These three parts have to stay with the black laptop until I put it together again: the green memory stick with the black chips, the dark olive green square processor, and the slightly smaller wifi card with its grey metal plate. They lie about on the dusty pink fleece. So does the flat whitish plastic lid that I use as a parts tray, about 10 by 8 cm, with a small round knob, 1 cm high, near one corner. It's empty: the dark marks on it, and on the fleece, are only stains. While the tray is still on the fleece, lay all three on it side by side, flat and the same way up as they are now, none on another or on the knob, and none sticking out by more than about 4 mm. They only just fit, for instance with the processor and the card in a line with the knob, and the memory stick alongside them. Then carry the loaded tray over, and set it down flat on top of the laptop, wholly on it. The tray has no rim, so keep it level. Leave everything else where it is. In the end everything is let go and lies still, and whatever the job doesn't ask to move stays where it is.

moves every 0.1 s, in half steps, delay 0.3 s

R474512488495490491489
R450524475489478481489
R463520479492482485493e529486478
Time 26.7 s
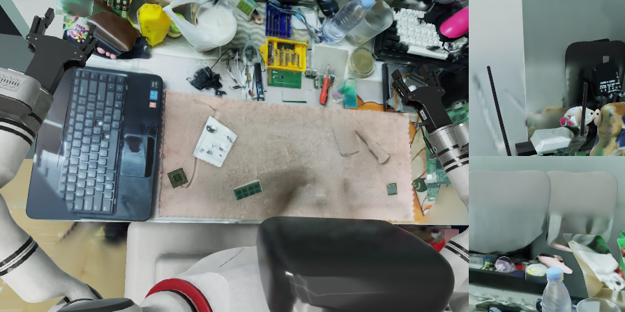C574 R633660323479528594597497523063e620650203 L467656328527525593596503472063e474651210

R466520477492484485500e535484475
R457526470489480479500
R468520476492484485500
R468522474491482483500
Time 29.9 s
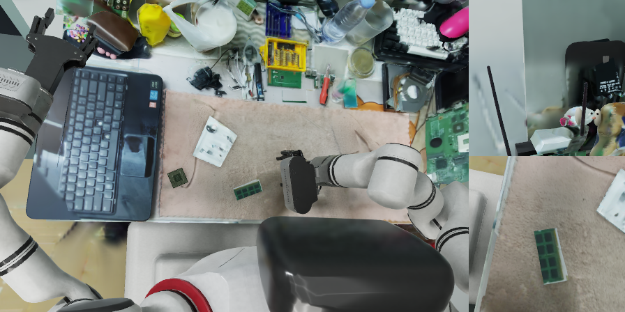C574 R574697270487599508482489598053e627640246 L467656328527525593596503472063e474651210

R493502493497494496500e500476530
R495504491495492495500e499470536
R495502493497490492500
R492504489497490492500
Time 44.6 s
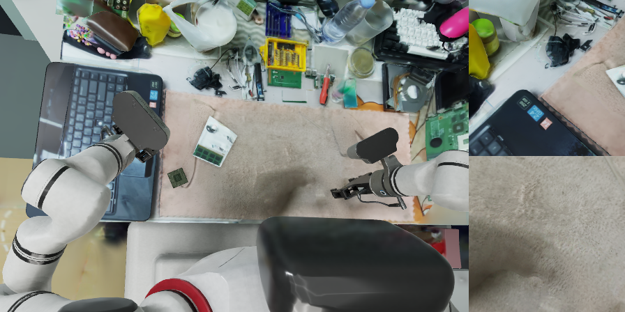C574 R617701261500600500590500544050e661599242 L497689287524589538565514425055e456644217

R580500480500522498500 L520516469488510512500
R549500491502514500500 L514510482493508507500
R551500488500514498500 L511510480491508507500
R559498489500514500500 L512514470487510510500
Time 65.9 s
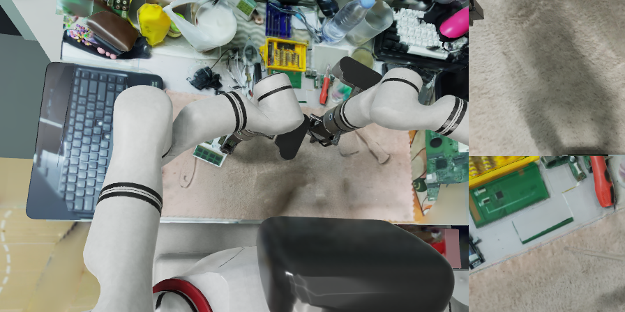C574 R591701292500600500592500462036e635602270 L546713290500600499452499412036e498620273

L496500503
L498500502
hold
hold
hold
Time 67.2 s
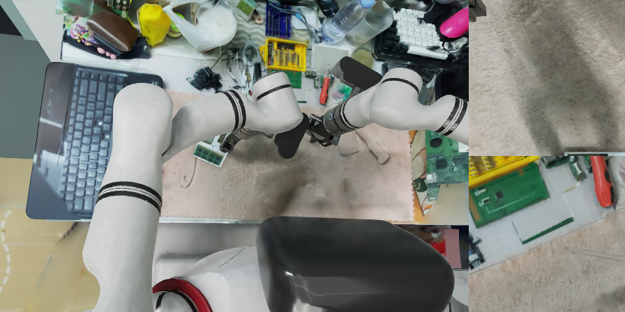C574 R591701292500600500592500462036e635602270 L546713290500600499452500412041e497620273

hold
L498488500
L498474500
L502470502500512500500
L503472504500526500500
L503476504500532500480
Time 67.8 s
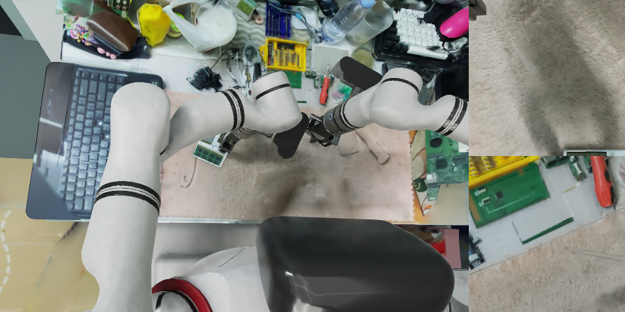C574 R591701292500600500592500462036e635602270 L545712291500600499452499412043e497619274

L503480506500534500480
L501482506500536498487e497476510
L499482508500534498500e496476511
L500484512502534500500
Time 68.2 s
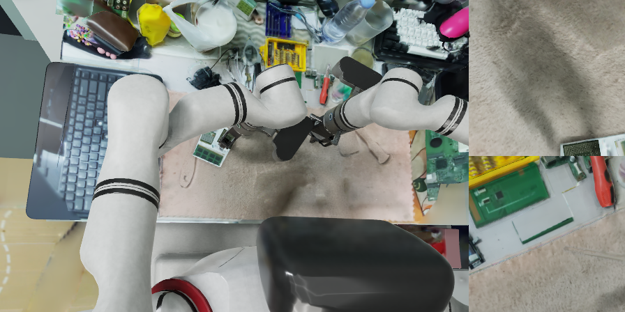C574 R591701292500600500592500462036e635602270 L545707291500600499436499423031e496616275

L500486512502536500500
L498488512500536500500
L498490514500534500500
L498492514500534500500
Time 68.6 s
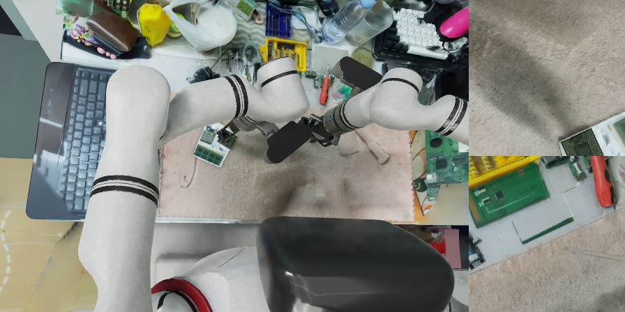C574 R591701292500600500592500462036e635602270 L545704293500600500420500440023e496613277

L498492514500534500500
L498494514500534498500
L498496514500536498500
L496496517500534500500
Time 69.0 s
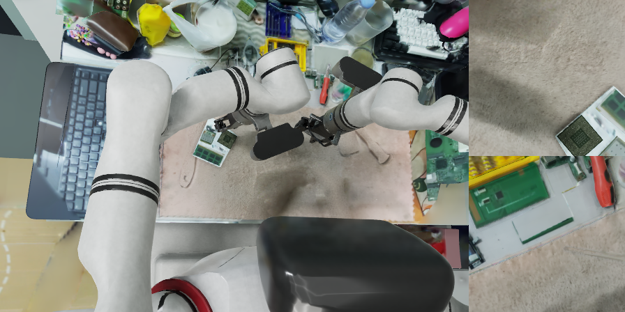C574 R591701292500600500592500462036e635602270 L544702296500600500405500468023e496610278

L498496516500534500500
L498496516500534500500
L498498514500534500500
L500498514500532498500
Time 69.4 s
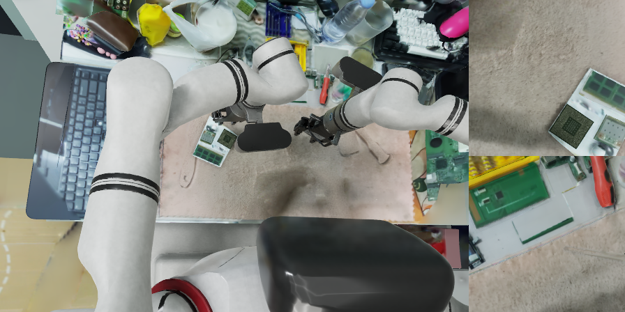C574 R591701292500600500592500462036e635602270 L542702299500600499400500495023e496609278

L500498512500530498500
L499498510502520500500
L499498510502522500500
L500498512500530500500
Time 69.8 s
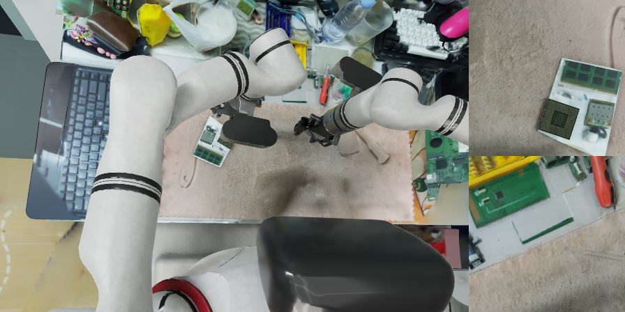C574 R591701292500600500592500462036e635602270 L542702302500600499402500518023e497608278

L499498510500520500500
L504498501500506498500
L506498497
hold
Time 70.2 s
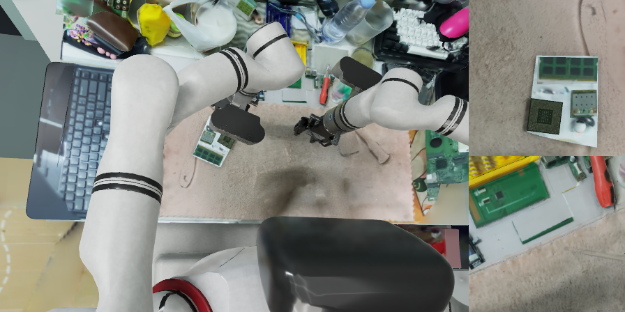C574 R591701292500600500592500462036e635602270 L540702305500600500408500538023e497607278

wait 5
L491514483
L485526470
L480524475
L486522484
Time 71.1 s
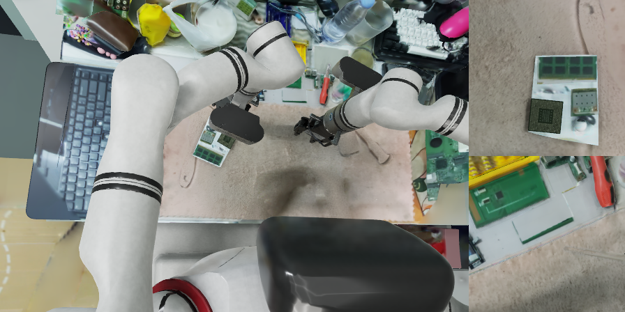C574 R591701292500600500592500462036e635602270 L541702304501600500408501539023e496608278

L488524488
L490522487
L494516489
L497514492
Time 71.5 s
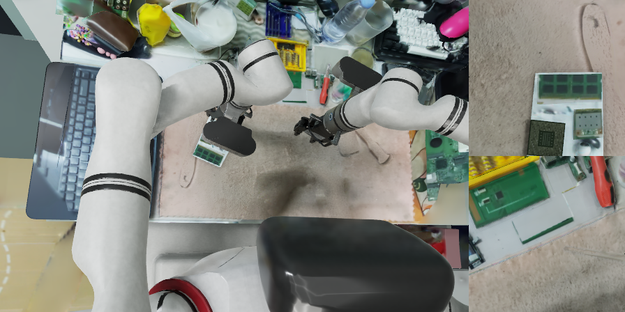C574 R591701292500600500592500462036e635602270 L539706300501600500408501539023e492611278

L497516496
L497516496
L496516499
L498514498
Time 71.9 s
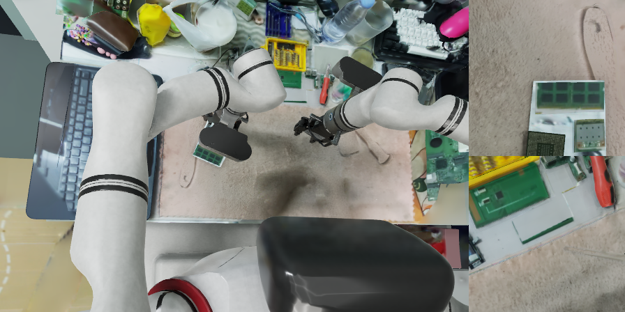C574 R591701292500600500592500462036e635602270 L538709298501600500408501539023e491612277

L498512500
L498510500
L496506499
L498504498
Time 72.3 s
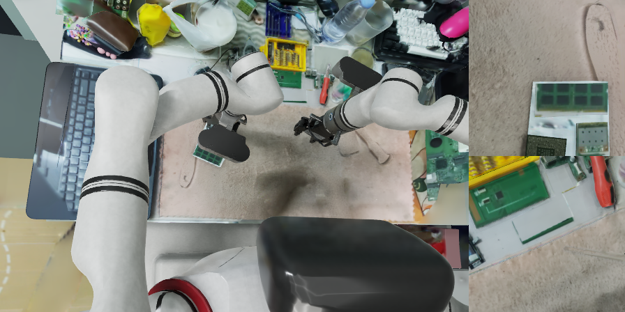C574 R591701292500600500592500462036e635602270 L538712298501600500408501539023e491614277

hold
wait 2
L498500500500502502477
L498500500500500502477
L500500500500500500488
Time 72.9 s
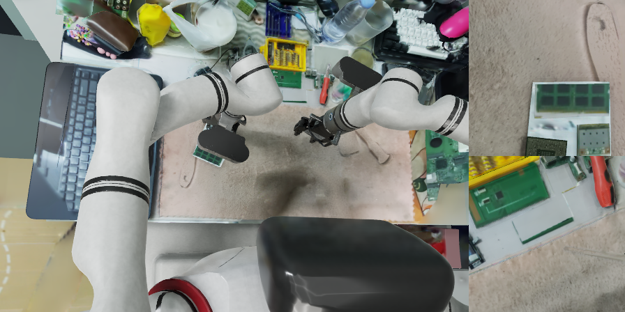C574 R591701292500600500592500462036e635602270 L538713298501600500408501539023e492614276

L500500500500500500488
L500500500500500500488
L500490500
L498480500
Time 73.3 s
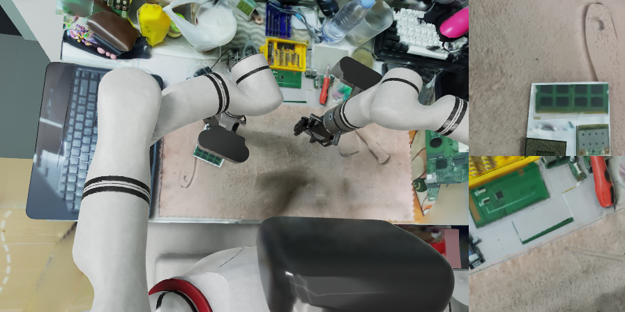C574 R591701292500600500592500462036e635602270 L538713298500600500408500540013e492614276

L490470501
L484466498
L467472497
L457478494
L449484495
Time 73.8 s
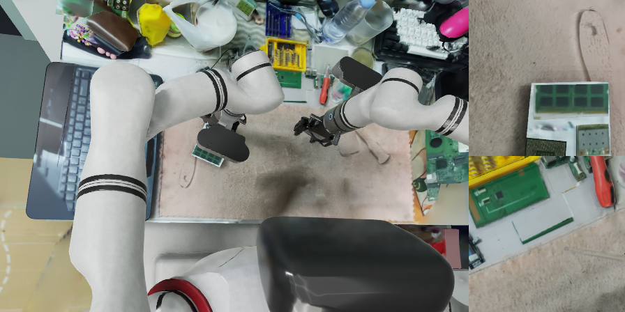C574 R591701292500600500592500462036e635602270 L536709297500600500408500540013e489612277

L448490493
L444496492
L444500492
L445502494
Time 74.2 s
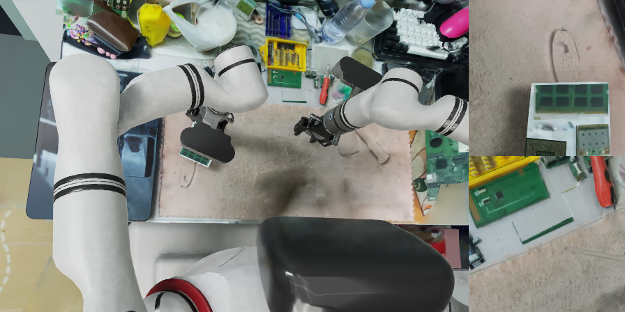C574 R591701292500600500592500462036e635602270 L528704296500600500409500540013e480610278

L445500494
L445500494
L445502494
L445502494
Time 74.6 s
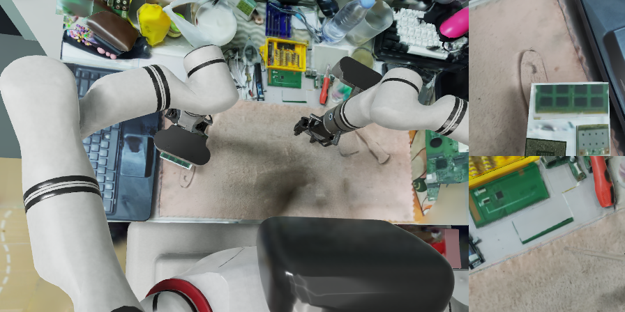C574 R591701292500600500592500462036e635602270 L518704295500600500408500540013e471609276

L444500492
L446500492e455504472
L447500494e457504472
L444502492
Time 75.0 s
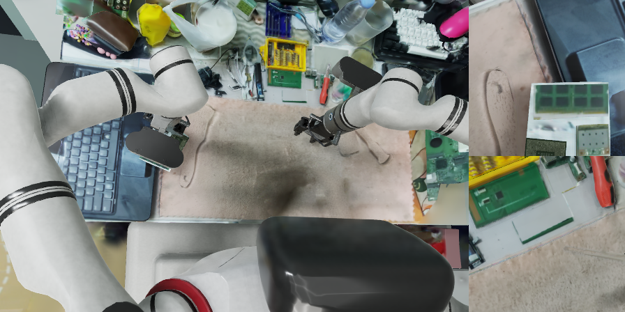C574 R591701292500600500592500462036e635602270 L507704294500600500408500540013e461608272

L447500494
L447500494
L448500491
L450500491
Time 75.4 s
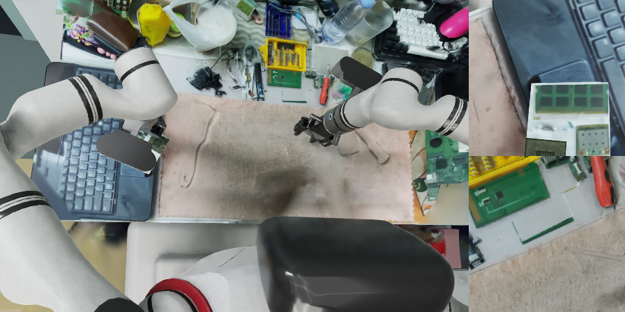C574 R591701292500600500592500462036e635602270 L495704292500600500408500540013e451607266

L457500494
L467500495
L475502496
L481504497
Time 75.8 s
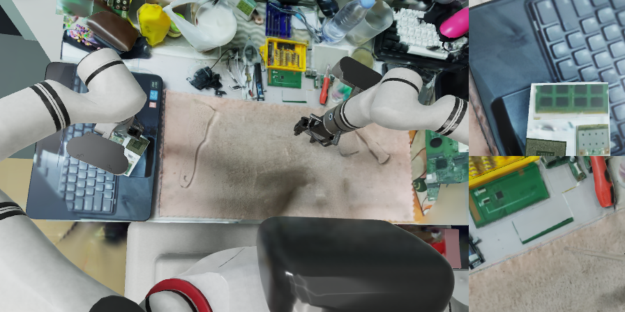C574 R591701292500600500592500462036e635602270 L484704291500600500408500540013e444605261

L481504497
L486502498
L488504498
L490506499
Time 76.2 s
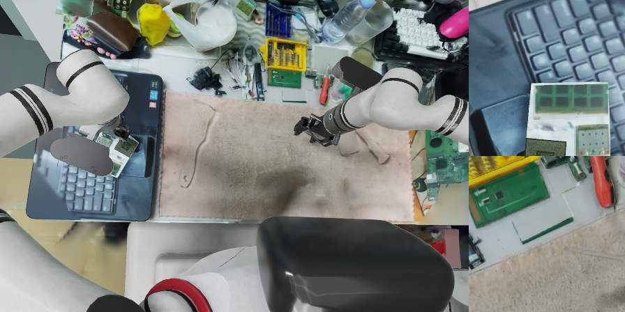C574 R591701292500600500592500462036e635602270 L479705290500600500408500540013e441604258

L490506499
L494506499
L496508499
L498506498
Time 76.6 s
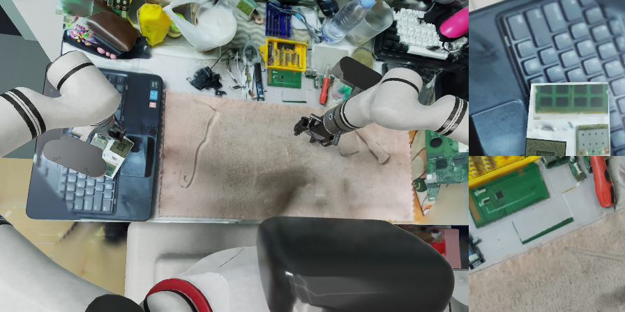C574 R591701292500600500592500462036e635602270 L477706289500600500408500540013e440604257

hold
hold
hold
L500504500
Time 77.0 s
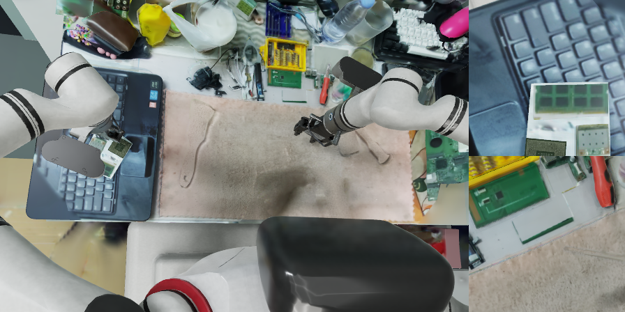C574 R591701292500600500592500462036e635602270 L476707289500600500408500540012e440605256

L500506500
L500504500500500500514
L500502500500500500508
L500502500500500500505
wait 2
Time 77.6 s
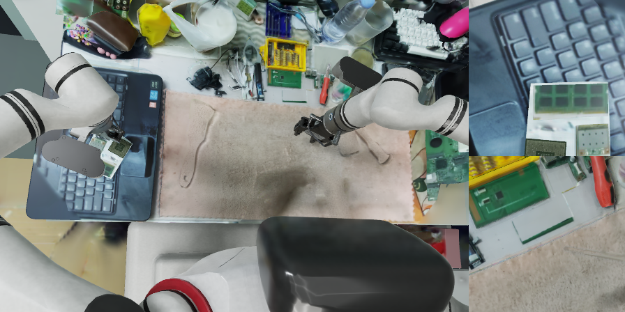C574 R591701292500600500592500462036e635602270 L476707289500600500408500540014e440605256

hold
L500490498
L500480498
L500460502
L501446508
L504442516
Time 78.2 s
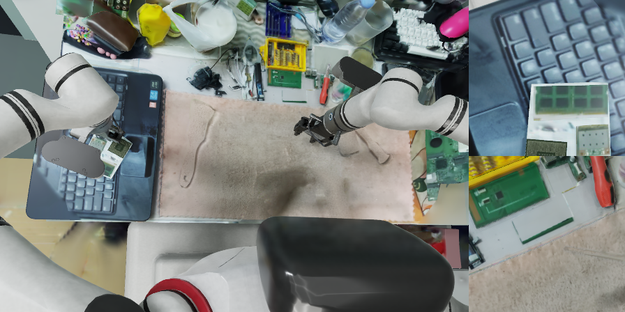C574 R591701292500600500592500462036e635602270 L476707289500600500408500540019e440604256

L507442519
L509460523
L509480521
L509490517
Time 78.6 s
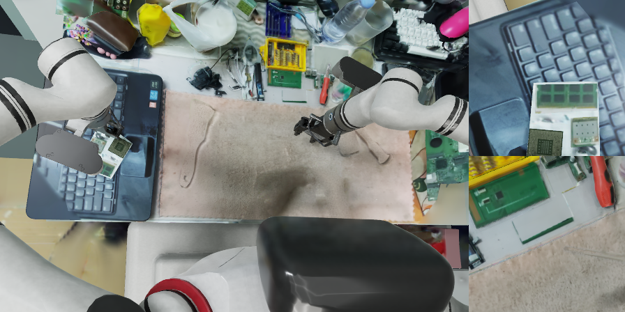C574 R591701292500600500592500462036e635602270 L476697290500600499408500539019e439599257

L510492515
L508494515
L510498515
L510498511
